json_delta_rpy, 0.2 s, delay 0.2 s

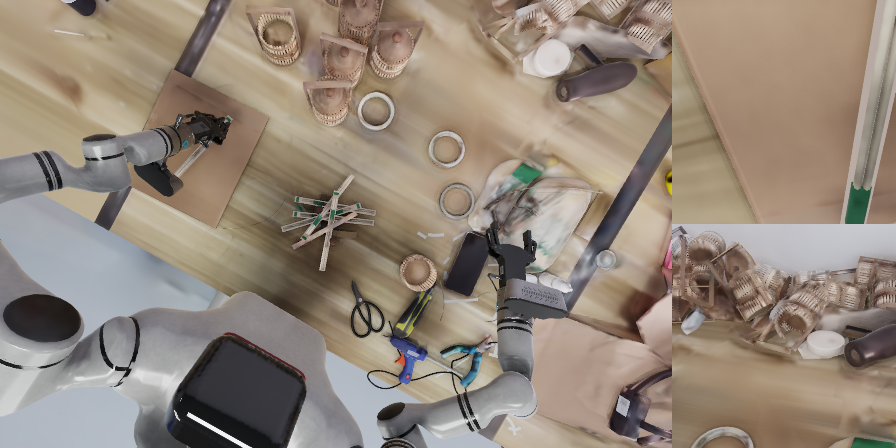R 429 -332 197, 79 20 -58, 25 -97 1, 66. L 323 352 81, 48 -10 -87, 21 98 1, 9. Camera 295 20 961, -5 -3 -100, 50 -86 0

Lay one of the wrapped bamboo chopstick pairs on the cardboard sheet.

{"left": {"position": {"x": 0.1, "y": 27.7, "z": -6.1}, "rotation": {"roll": -0.2, "pitch": -0.6, "yaw": 3.3}, "grip": 0.00}}
